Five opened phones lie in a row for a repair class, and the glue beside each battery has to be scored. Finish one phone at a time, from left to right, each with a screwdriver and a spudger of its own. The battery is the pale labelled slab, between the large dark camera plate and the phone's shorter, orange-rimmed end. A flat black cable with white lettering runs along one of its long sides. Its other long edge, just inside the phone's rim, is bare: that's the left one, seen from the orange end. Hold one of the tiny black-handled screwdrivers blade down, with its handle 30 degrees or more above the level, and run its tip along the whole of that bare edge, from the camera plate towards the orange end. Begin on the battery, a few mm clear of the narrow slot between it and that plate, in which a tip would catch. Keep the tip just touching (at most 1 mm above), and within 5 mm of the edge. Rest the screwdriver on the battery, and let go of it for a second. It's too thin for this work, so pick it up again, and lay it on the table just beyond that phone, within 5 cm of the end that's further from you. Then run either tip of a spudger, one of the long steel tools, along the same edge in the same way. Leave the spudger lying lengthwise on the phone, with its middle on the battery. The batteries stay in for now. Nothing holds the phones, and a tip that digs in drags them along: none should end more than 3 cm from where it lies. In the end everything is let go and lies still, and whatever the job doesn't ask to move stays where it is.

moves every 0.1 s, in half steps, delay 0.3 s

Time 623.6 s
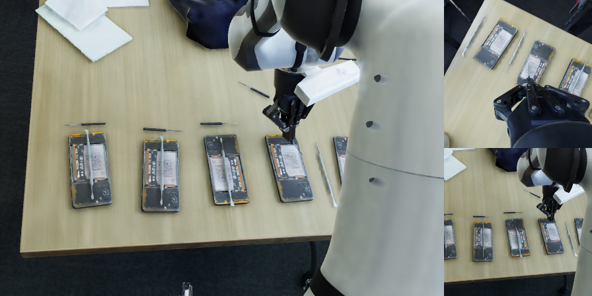C555 R576703400522594474422501437004e551557334

R484492523499390503496
R481500525498394504496
R476506528498398504496
R478518524498428504496
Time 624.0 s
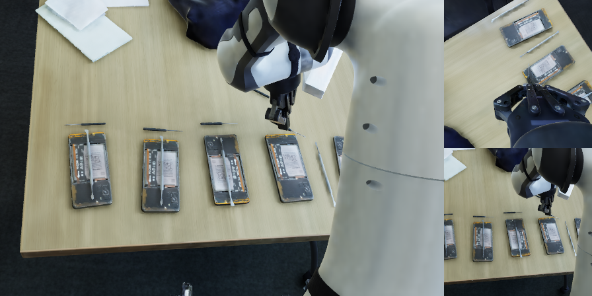C555 R574704407533594489466501406004e550556334

R483532518499458503496
R489530509499478503496
R494524509499486503496
R495514511501490502496
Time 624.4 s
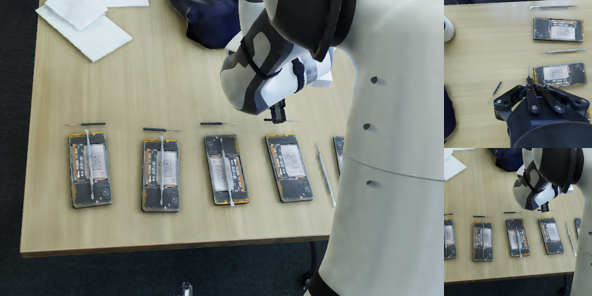C555 R571706411534594503510499400004e550557334

R496506512502492503496
R497504509502492503496
R498504508501494502496
R499506506
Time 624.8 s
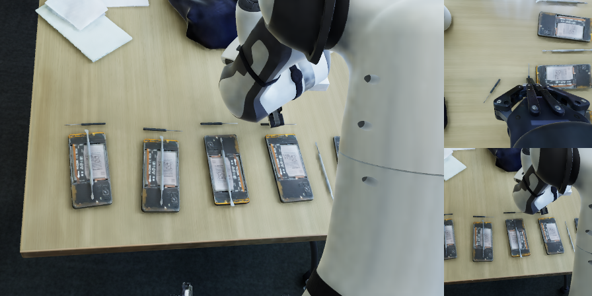C555 R571709411534594504514499401004e549559335

R501506504
R499506503
R499506503
R499506503
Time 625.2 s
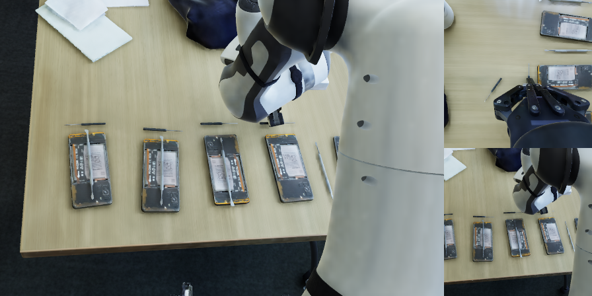C555 R570709412533594505516499401004e549559335

R501506502
R501506502
R501506502
R499504503
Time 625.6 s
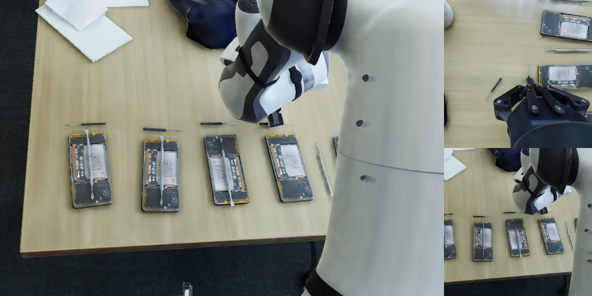C555 R570710412533594504516499401004e549560335

R501502504
hold
hold
hold
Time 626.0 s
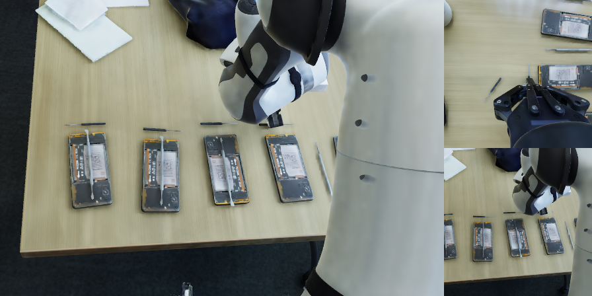C555 R570710412533594504516499401004e549560336

hold
R502502499501498502514
R503500501500500500512
R503500498500500500511
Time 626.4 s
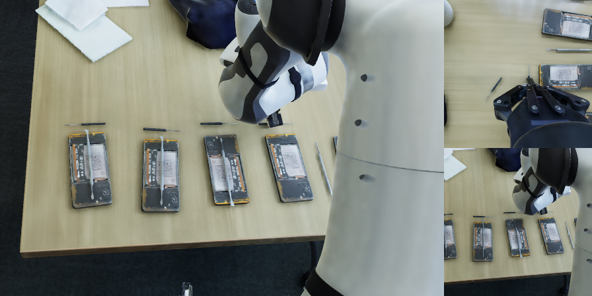C555 R570710413533594505517499401004e549560336

hold
hold
hold
hold
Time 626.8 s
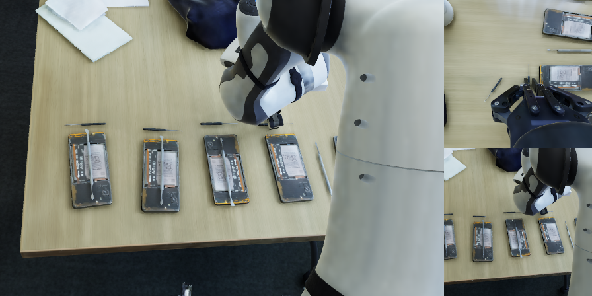C555 R570711413533594505517499402017e550560336

R506484494
R512468492
R545450474501520502500
R575434454499540503500
R596434438499566506500
R599440429498588504500
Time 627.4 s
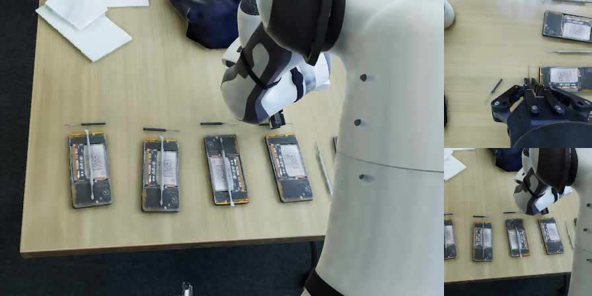C555 R572710413533594505517500401016e550560336

R595452427498600504500
R588462427498606504500
R587472428498608504500
R589476431498608504500
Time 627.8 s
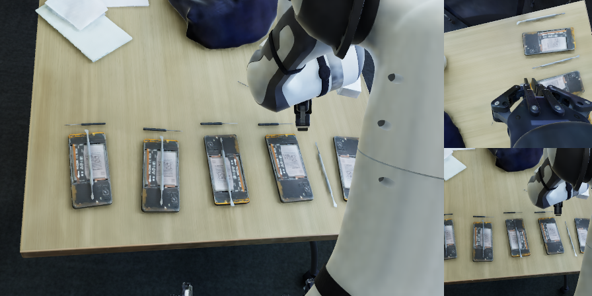C555 R587703408531595496485501401016e556555333

R590480437499608503500
R591482442499608503500
R592488443499608503500
R593494445499610503500
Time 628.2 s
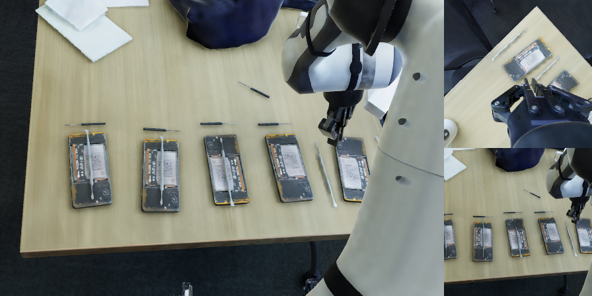C555 R602701398522596483437501423016e563553331

R604510447498588504500
R614524448497566502500
R588536466497540502500
R555542482494524502500
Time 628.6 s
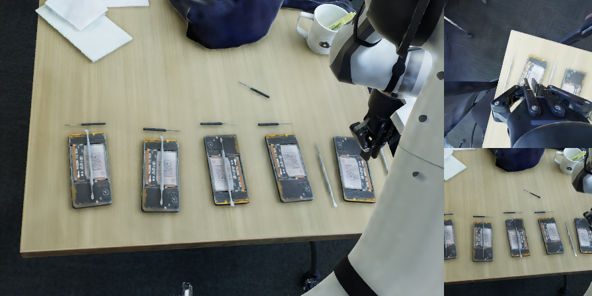C555 R619699389510597477406501466016e571554330

R519532499494512502500
R496520508494506502500
R485510510495506503500
R486504507497506502500
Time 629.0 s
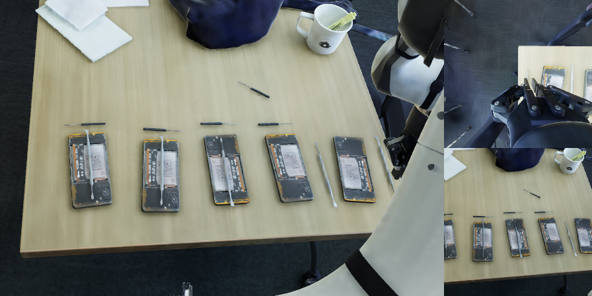C555 R635704383504597476401501485016e579558330

R483500504497506502500
R485500503495506503500
R484502501495506503500
R484504501495506503500
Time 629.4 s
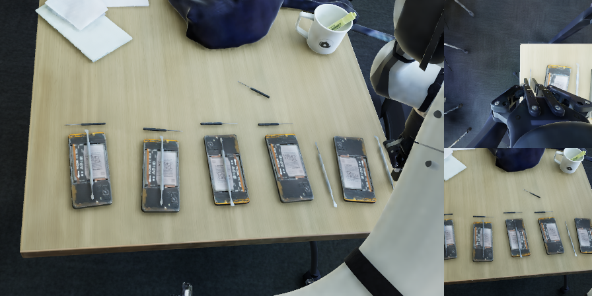C555 R636706384505597476401501486016e580560332

R484504501495506503500
R484504501495506503500
R484502501495506503500
R484500501497506502500
R484500501497506502500
R484500501497506502500
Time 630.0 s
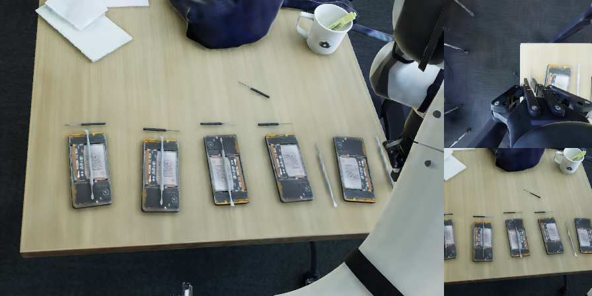C555 R636707384505597476401501486016e580561332

R486498500495504503500
R490498499
R496498501
hold
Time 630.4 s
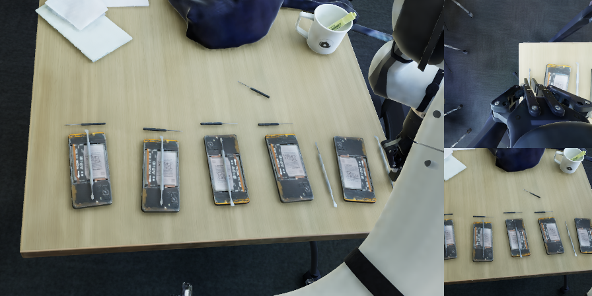C555 R634707384504597475401501487016e580561332

hold
hold
hold
hold
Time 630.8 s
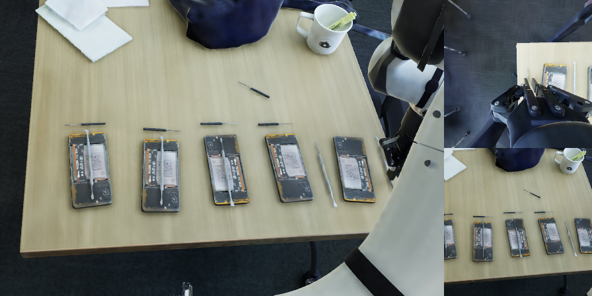C555 R633706384503596474401499488016e580561332

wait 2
R501506502
R501512502
R501514502
R502518503
R502520503
R502518506
R502514506
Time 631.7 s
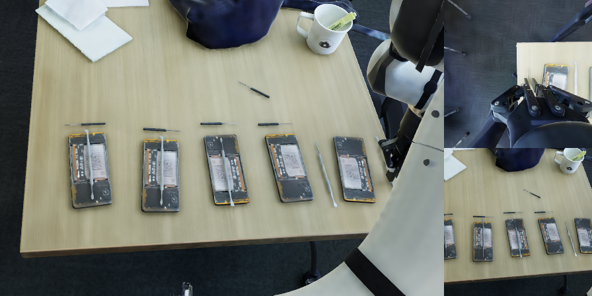C555 R633708384503596473401499488016e580562333

R502510506
R502506506
R501506504
R502506503
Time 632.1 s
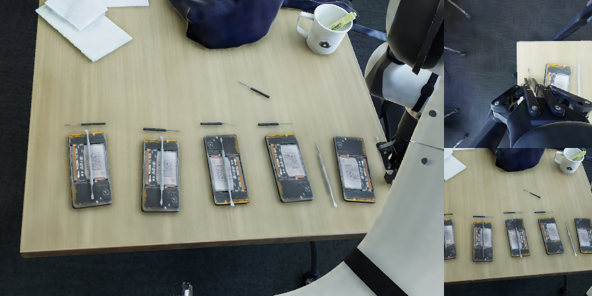C555 R634710384503596472401499488016e580564333

R502506503
R502506503
R502506503
R502506503
R502506503
R502506503
R502506503
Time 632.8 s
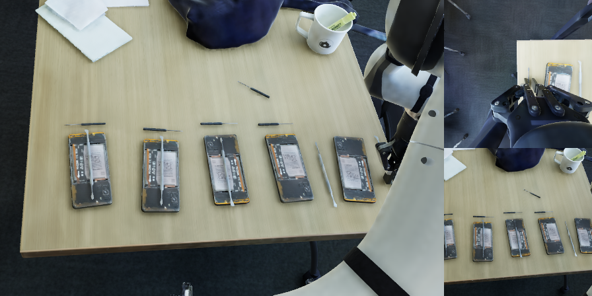C555 R633711384502596472401499488016e581565334

R501506502
R500508500
R499508498
R499510498
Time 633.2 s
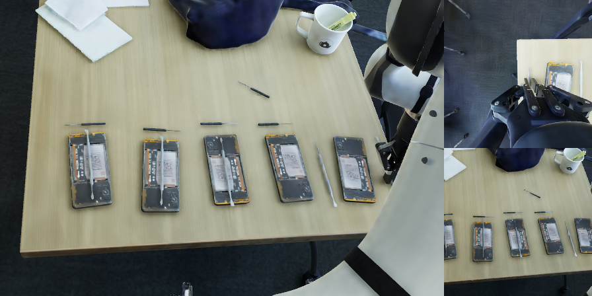C555 R634711385502596473401499488016e581565334

R500500500
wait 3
R499500498500500500484
R499500498500500500484
R499500498500500500487
hold
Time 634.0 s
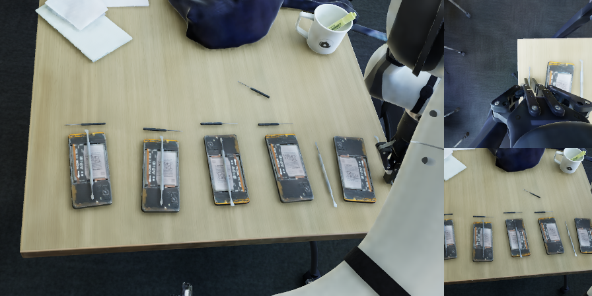C555 R634711385503596473401499488015e581565334

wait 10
R492484496
R486470493
R451446487508500502496
R418422485520498501496
R396414481537498504496
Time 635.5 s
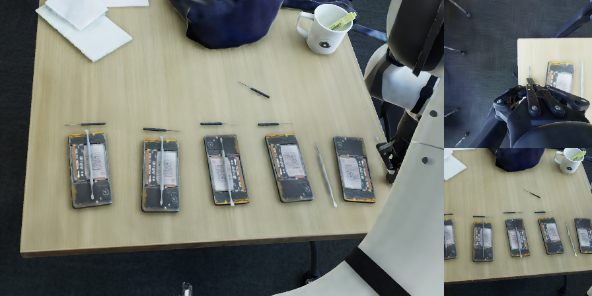C555 R634711385503596474401499488004e581564333

R385412476548496507496
R381420466554494509496
R387430460557492510496
R396444459557492510496
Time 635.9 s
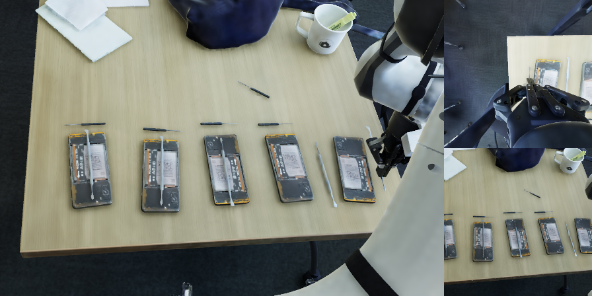C555 R624706386502599485401500488004e579556329

R431454462542492506496
R442466467538492503496
R462470479529494500496
R433490489524492501496
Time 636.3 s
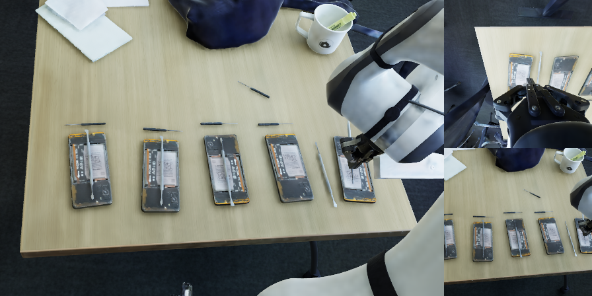C555 R606700384496599515401498487004e582544318

R405512494519492499496
R408532506512492499496
R427544513507494500496
R462536516
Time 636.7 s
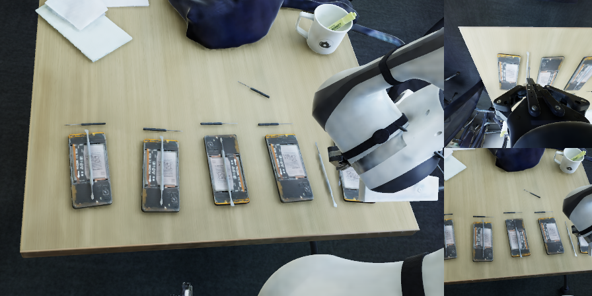C555 R597696381495595530401499486004e592543310

R489524517
R502512518
R506506520
R506502520
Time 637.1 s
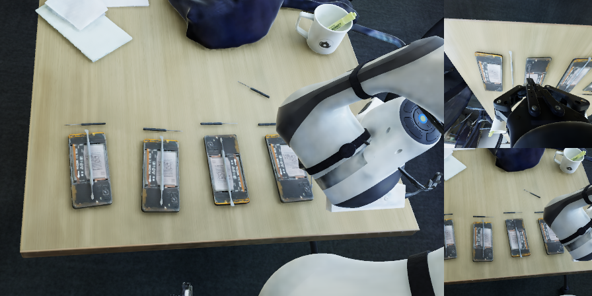C555 R585701380493594533401499483004e595548313

R505504518
R504506517
R503506515
R503506515
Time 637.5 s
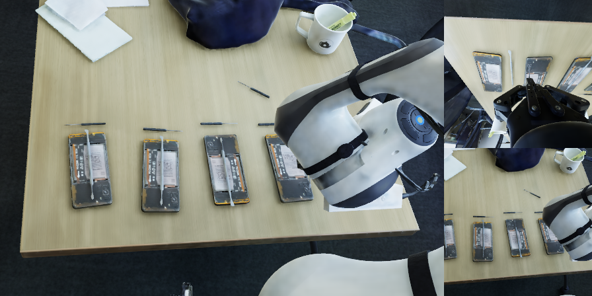C555 R585702381493594534401499483004e596549314

R503506515
R501506516
R502508513
R504508509
R506508506
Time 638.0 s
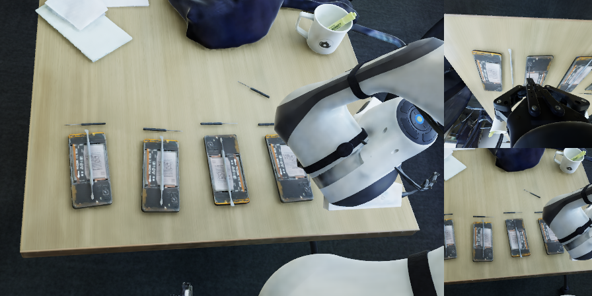C555 R585702382493594534401499483004e596549314

R508506504
R508506504
R505504504
R505504504
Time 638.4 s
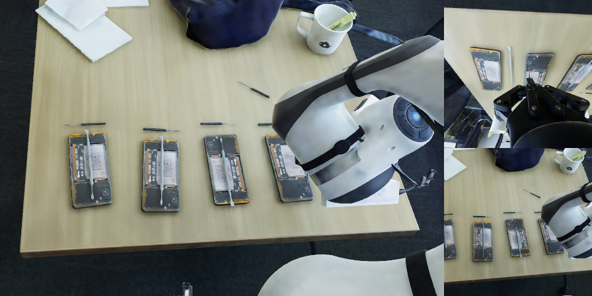C555 R585702384493594535401499483004e596550315

R505504504
R505504504
R505504504
R505504504
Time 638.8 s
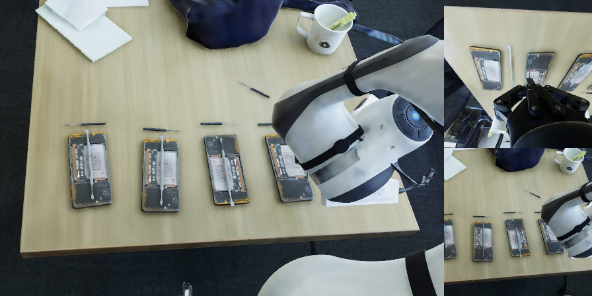C555 R585702384493594535401499483004e596550316

R505504504
R505504504
R505504504
R505504504
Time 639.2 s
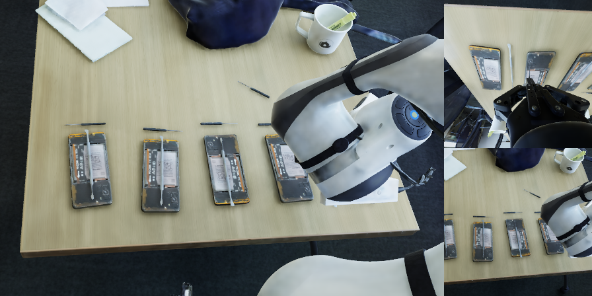C555 R585702385493593535401499483004e595550316

R505504504
R505506504
R505506504
R503506505
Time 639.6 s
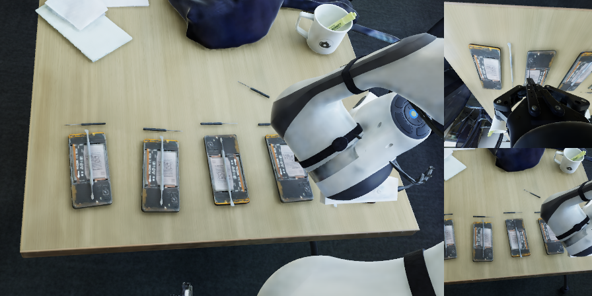C555 R585702386494593535401500483004e595551316

R502504503
R502504503
R504504502
R505504504
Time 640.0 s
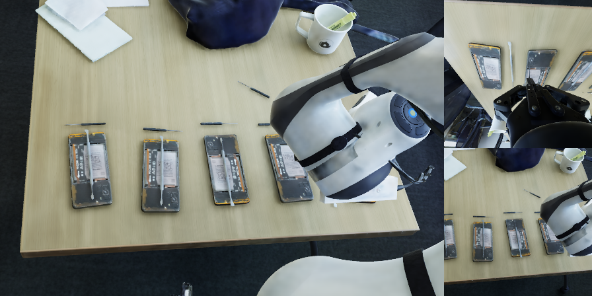C555 R585703386494593535401500483004e595551317

R505504504
R502504503
R502504503
R502504503
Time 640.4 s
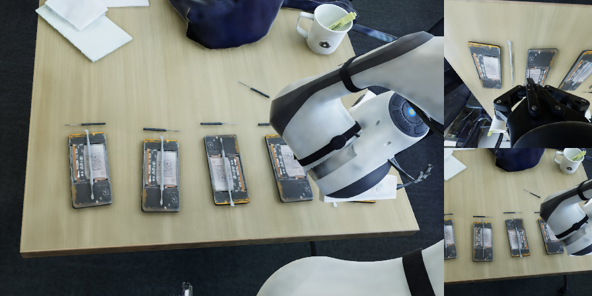C555 R585703387494593535401500483004e595551317

R502504503
R502506503
R502506503
R502506503
